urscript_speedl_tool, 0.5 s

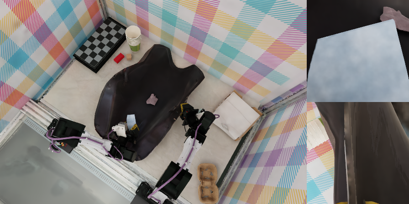R 151 1128 323, -40 41 82, -19 84 -51, 8. L -123 1222 242, 36 33 87, 91 -34 -25, 56. Camera 1293, 0 96 29, 100 0 0

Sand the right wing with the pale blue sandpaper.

speedl(in_tool([0.000, 0.000, 0.000, 0.00, 0.00, 0.00]), a=5) # right
rq_move(255) # right
speedl(in_tool([0.000, 0.000, 0.001, 0.00, 0.00, 0.00]), a=5) # left
rq_move(209) # left
